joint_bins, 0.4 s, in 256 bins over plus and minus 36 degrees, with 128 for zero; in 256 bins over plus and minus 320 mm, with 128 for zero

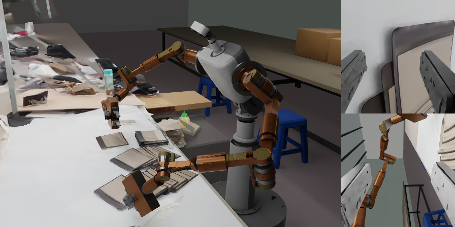R joints -14 47 35 -81 155 46 -11, 732 -76 219, -6 100 -5, 0 -5 -100, 41. L joints 12 30 -35 -80 -106 42 -40, 811 414 55, 31 -64 -71, 31 -63 71, 36. Base. Head -8 57. Camera 1064 1570 862, -33 -88 -34, -94 35 0

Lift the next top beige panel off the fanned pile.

128 128 128 128 128 128 128 128 127 132 130 130 130 127 127 104 128 128 128 128 128
